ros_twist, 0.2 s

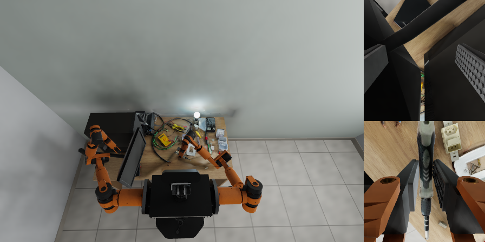R 374 -19 162, 5 7 -100, 84 -54 0, 16. L 348 463 394, 2 -3 -100, 66 75 -1, 72. Camera -101 5 1530, 52 -2 -86, -2 -100 1

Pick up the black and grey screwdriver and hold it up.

right_twist: {linear: {x: 0.011, y: 0.043, z: 0.043}, angular: {x: 0.08, y: 0.00, z: 0.99}}
right_gripper: {position: 0.000}
left_twist: {linear: {x: 0.000, y: 0.000, z: 0.000}, angular: {x: 0.00, y: 0.00, z: 0.00}}
left_gripper: {position: 0.072}
